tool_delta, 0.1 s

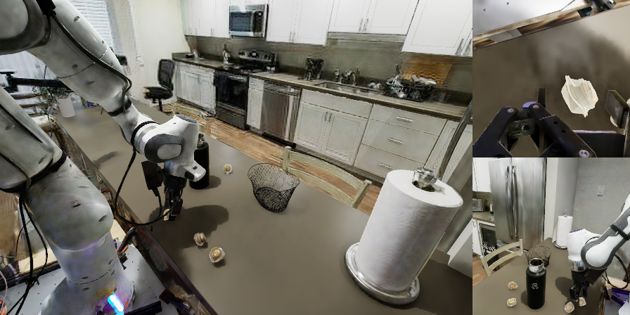R -214 565 612, -22 97 -10, -44 -1 90, 68. Camera 594, 2 48 87, 100 -4 0

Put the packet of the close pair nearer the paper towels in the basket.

R499505513501501501501
